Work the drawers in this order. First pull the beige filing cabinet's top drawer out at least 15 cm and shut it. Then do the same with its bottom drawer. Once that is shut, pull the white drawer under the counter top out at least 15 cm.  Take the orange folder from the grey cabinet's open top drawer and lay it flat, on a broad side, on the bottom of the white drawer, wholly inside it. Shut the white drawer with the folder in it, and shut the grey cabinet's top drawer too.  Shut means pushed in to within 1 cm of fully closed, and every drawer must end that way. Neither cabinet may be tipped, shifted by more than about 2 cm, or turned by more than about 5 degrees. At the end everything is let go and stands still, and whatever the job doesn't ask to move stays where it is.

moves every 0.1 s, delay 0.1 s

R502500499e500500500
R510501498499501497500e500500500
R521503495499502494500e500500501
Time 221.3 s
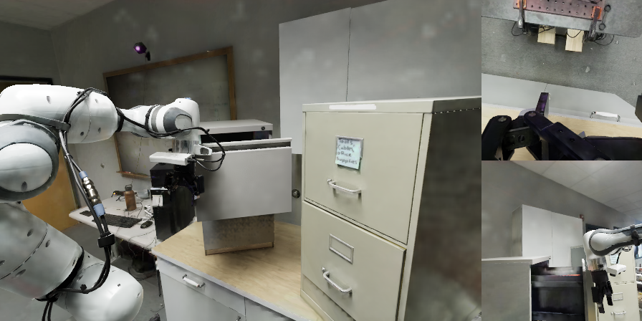C513 R447584441490598485410497543088e401520343

R536504491498504489500e500500501
R550505487497506485500e500499502
R562505483496507482500e500499502
R571505479496507479500e500499503
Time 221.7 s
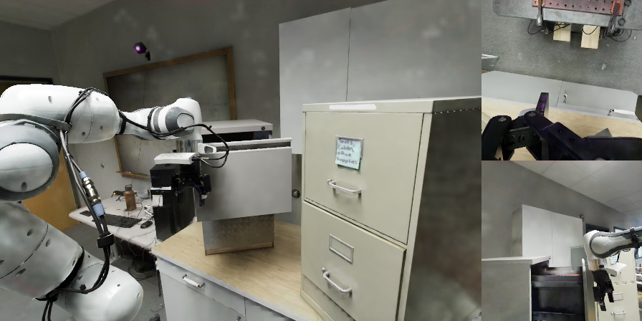C513 R457585438499598482411507545088e401520344

R578503476495507476500e499499503
R583500472495507474500e499500502
R586495470494506472500e499500502
R587490467493504471500e499500502
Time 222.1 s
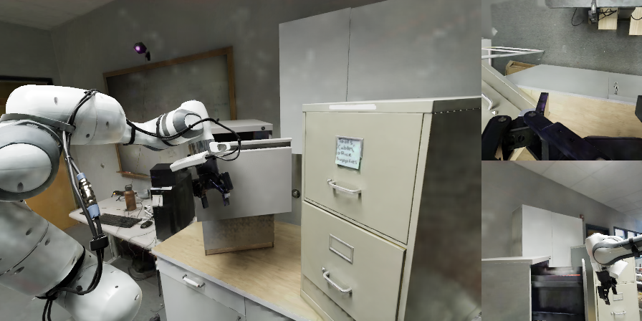C513 R477585432519596477417528549088e402519345

R587486466492503470500e499500502
R585481466492501469500e498500502
R581478468491499469500e498500502
R576476470491496470500e498500502
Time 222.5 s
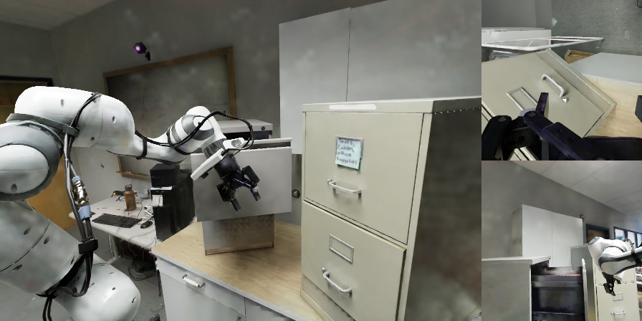C513 R507579421549581468434559547088e402519346

R570474472490494471500e498500502
R564474476489492473500e498500502
R558475479488491475500e499500502
R551478484488489477500e499500502
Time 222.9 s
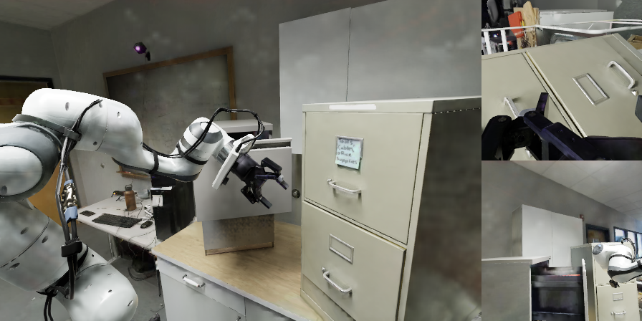C513 R527571414570561463451579537088e402519347

R544481488488488479500e499500502
R538485491488487482500e499500501
R531489494488486484500e499500501
R526493496488486487500e498500501
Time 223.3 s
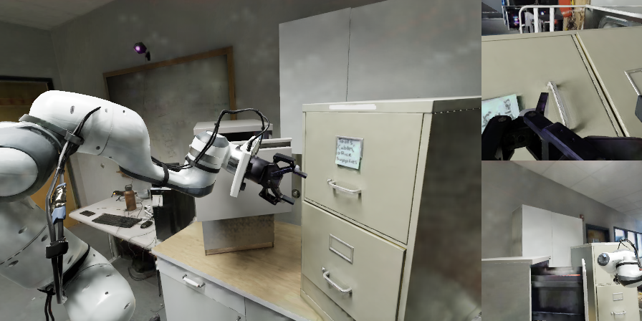C513 R542564410586538466468592520088e403518348

R521497498489486489500e498500501
R516501499489487491500e498500501
R513504499490488493500e499500500
R509506499492490495500e499500500
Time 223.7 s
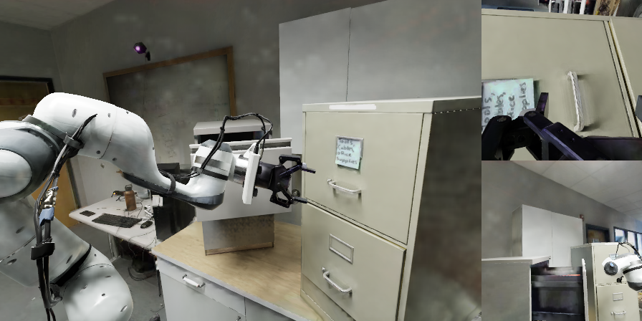C513 R550561410595520475479598502088e403518349

R507506499493491496500e499500500
R505506499495493498500e498500500
R503505499497495499500e498500500
R501504498499497499500e498500499
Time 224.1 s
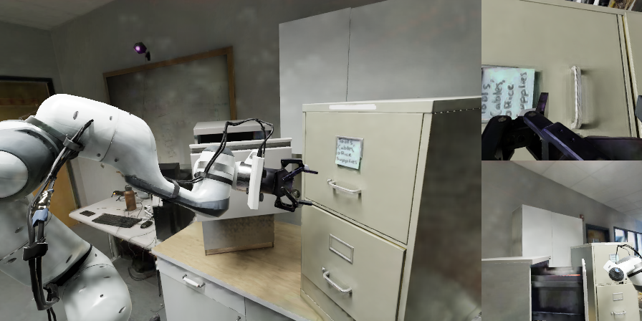C513 R552562410597515481484598493088e403518349

R500503498
R500503498
R500503498
R500502497
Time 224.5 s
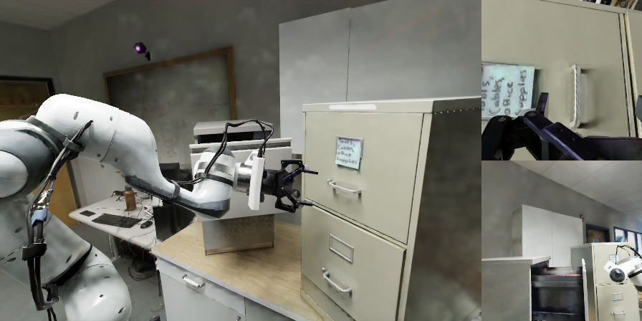C513 R553562410597514483484598492088e403518349

R500502497
R500501498
hold
hold
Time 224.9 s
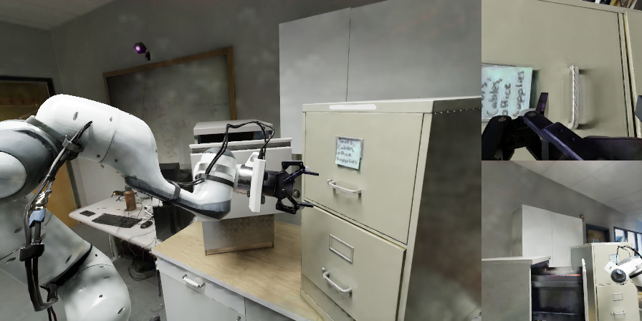C513 R553563410598514483484598492088e403518349

hold
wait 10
R514501502500500500460
R529501504500500500460
R539501506500500500460
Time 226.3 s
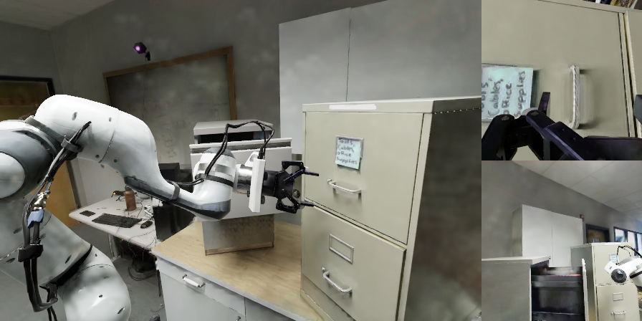C513 R553563409598514484485599492080e404518349

R551502509500500501470
R558503513500500501480
R557503515500501500490
R545503513
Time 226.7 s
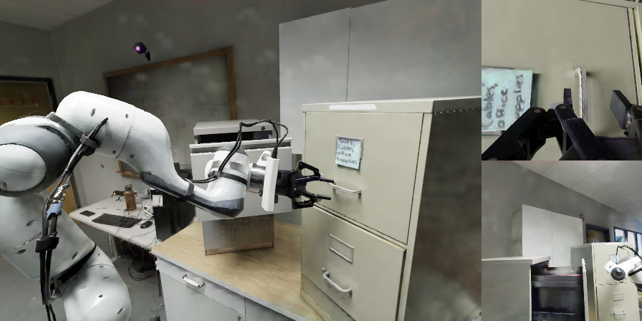C513 R563563410598515484484598492045e410517354

R532503512
R520502509499500500489
R513500506500499500489
R509498504500499500488
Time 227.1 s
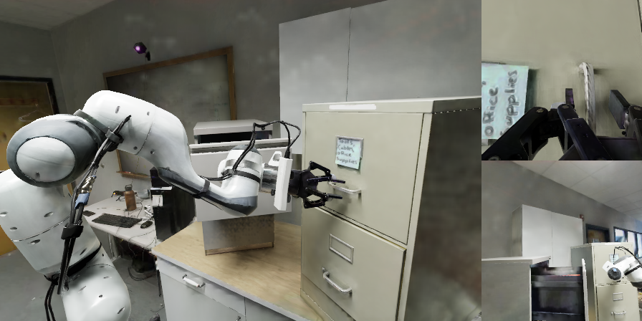C513 R570564412598514483484598492038e417516359

R507498503
R505499502500500500467
R504501502500500500470
R502501501500500500473
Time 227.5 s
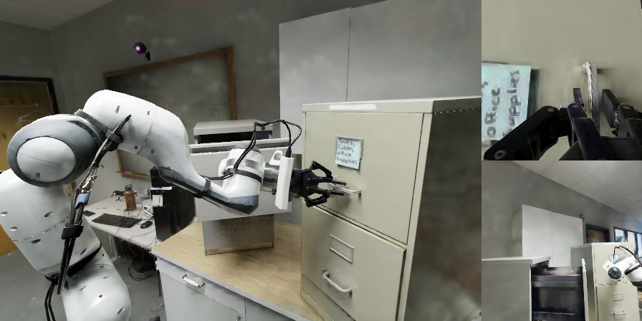C513 R570563412598514484484598492027e417516359

R500501500500500500483
R495500498500500500489
R490500495500500500489
R480500491500500500489
R471500486
R457500479
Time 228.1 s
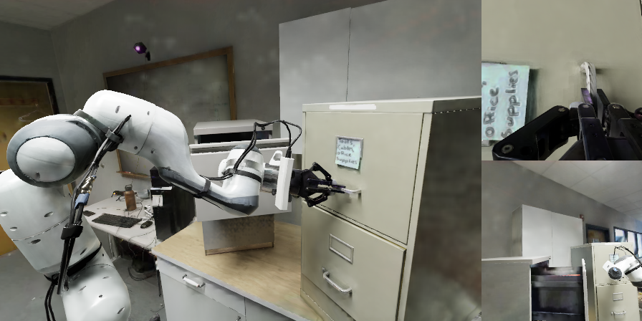C513 R570564412598515484484598492011e416516359

R446500474
R444500473
R439500470
R437500469
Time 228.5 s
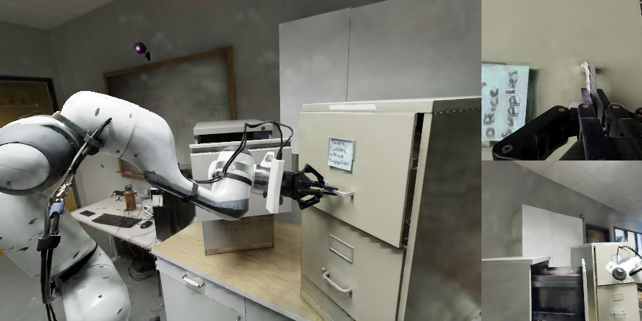C513 R564564409598515485484598493011e411517354

R439499470
R438499469498502499490
R437499469498503499490
R440499470498503499490
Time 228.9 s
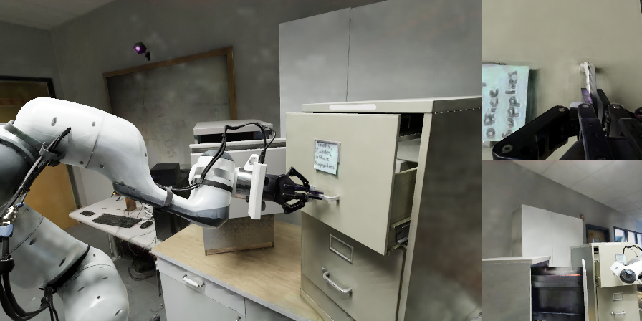C513 R552564403598515487484598494011e399520345

R442499471498503499490
R447499473498503500490
R453499476498503500490
R459499479498503500490
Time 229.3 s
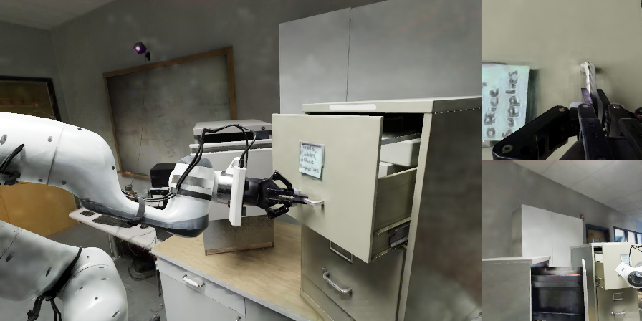C513 R540564397598515487484599493011e387525337

R465499482498503500490
R470499485498503500490
R476499488498503500490
R484499492498503500490
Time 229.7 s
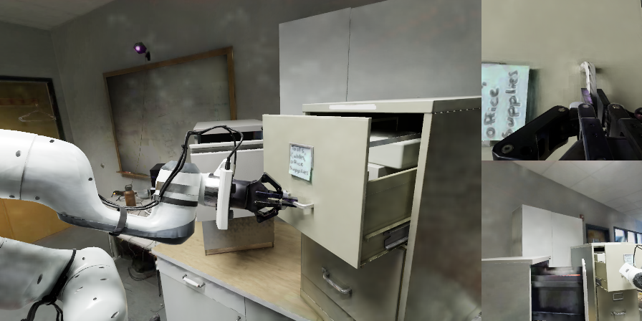C513 R532564393598514486484599493011e378531332

R491499495498503500490
R496499497498503500490
R499499499498503500490
R500499499498503500490
R500499499498503500490
R500499499498503500490e499497507
R500499499498503500490e499497507
R500499499498503500490
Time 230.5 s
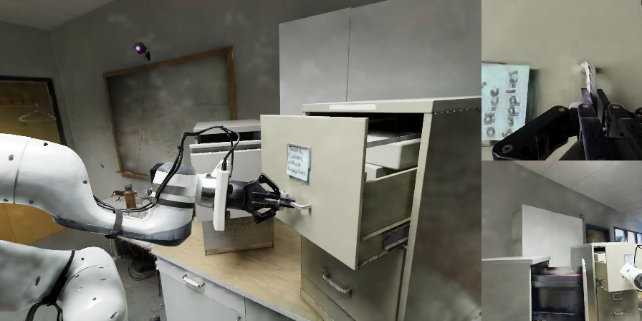C513 R531564392598514486485599493011e376533331

hold
hold
hold
hold
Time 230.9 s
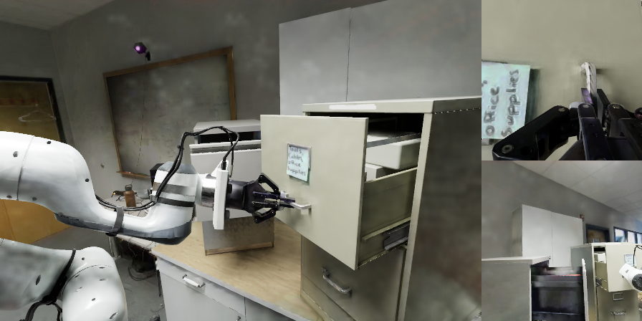C513 R531564392598513484485599491011e376532333

hold
hold
hold
R513499506
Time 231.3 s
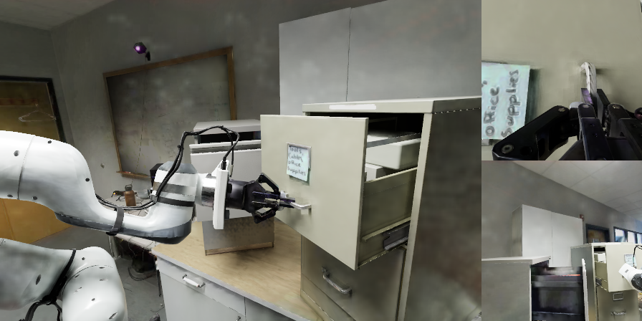C513 R531564392598514483485598492011e376532333

R527499513
R534499517
R547499523
R556499527
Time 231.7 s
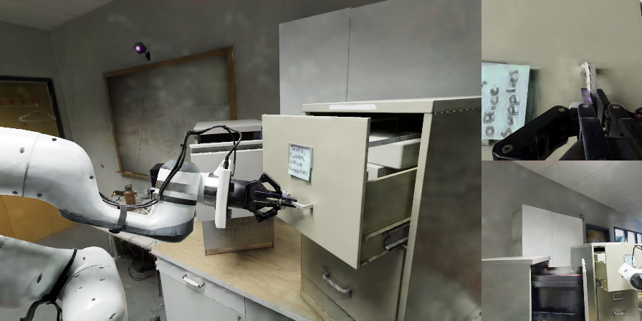C513 R533564393597514483484598492011e379530335

R563499531
R556499527
R558499528
R559499529
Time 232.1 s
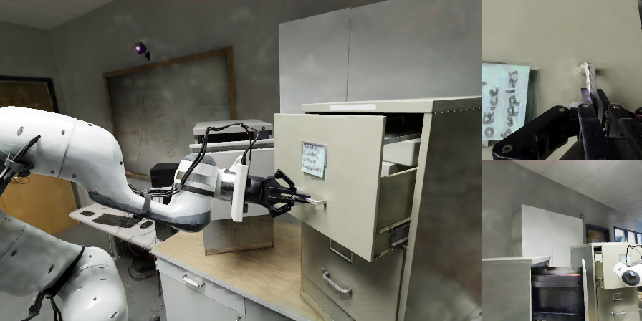C513 R543564398597515482483598492011e390523342

R561499530
R552499526
R555499527500498498490
R557499528500497498490
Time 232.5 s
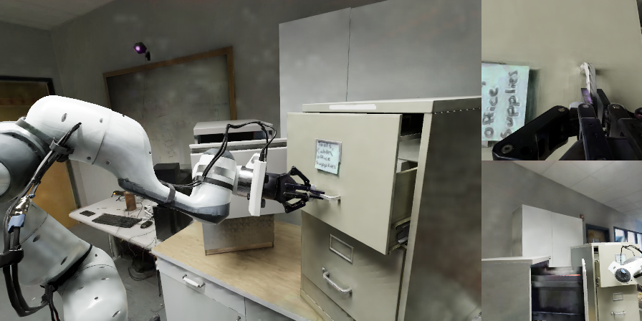C513 R553564403597516481483598492011e400519348

R548499524501497498490
R544499522501497498490
R541499520501497498490
R535499518501497498490
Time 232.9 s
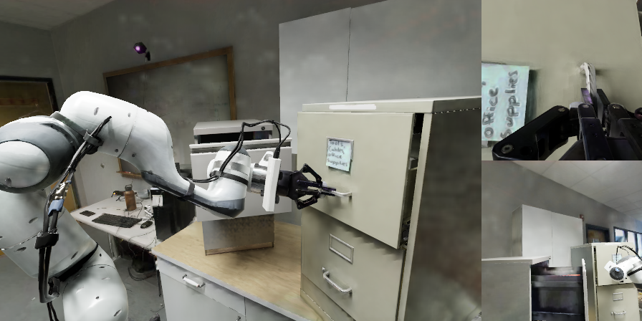C513 R562564408597516481482598492011e409517355

R531499516501497498490
R527499514501497498490
R525499513501497498490
R522499512501497498490
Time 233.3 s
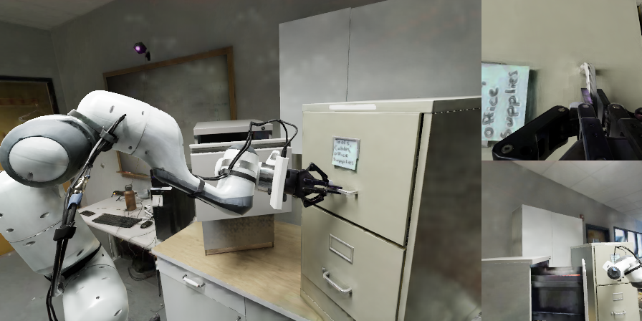C513 R568564411597516481483598492011e414516359

R521499511501497498490
R520500510501497498490
R519499510501496498490
R519499510501496498490
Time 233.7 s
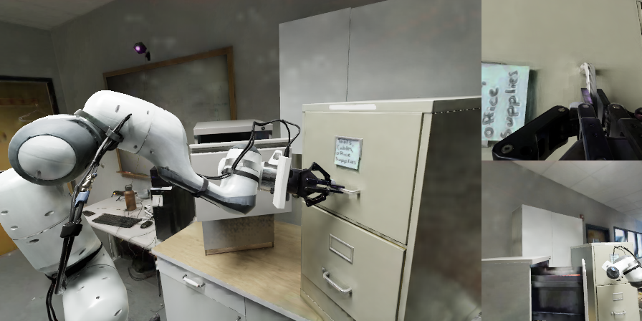C513 R570564412597515480483598492011e416516361

R519500510501497498490
R517500509500497498490
R516500508500497498490
R516500508500497498490
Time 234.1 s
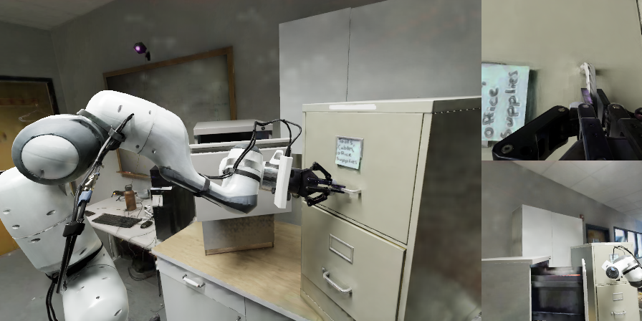C513 R570564412597516481483598492011e417516361

R516500508500497498490
R509500505500497498540
R502500501500497498540
R496500499500497498540
R490501495500497499538
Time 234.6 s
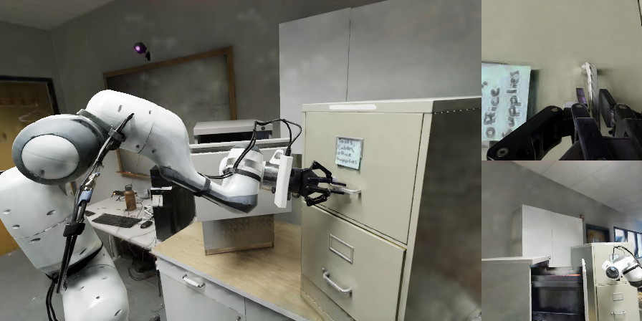C513 R571563412597515481483598492026e417516361

R481501493500497499529
R474501491500497499520
R471501491500497499511
R471501492500497499500
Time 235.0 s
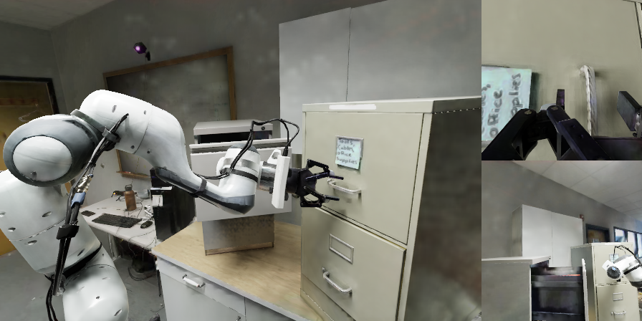C513 R568563411597515481483598493059e414516359

R474501494499497499500
R478501495499498499500
R480502496
R482502496
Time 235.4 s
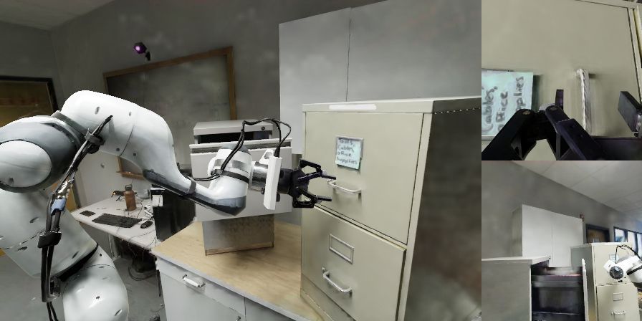C513 R562562410597516483483598494060e409517355

R483502496
R483502496
R486503496
R489503496
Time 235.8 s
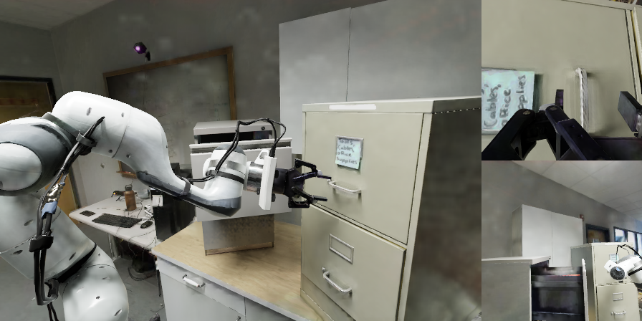C513 R559562409597515483484598494060e407517353

R491504496
R493504497
R494504497
R494503497
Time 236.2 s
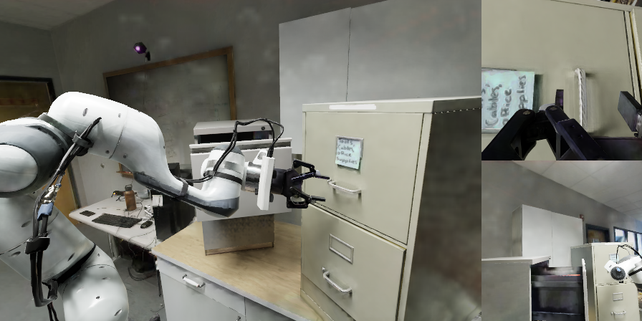C513 R558562409597515483484598493060e406517353

R495502498
R496501498
R498500498
hold
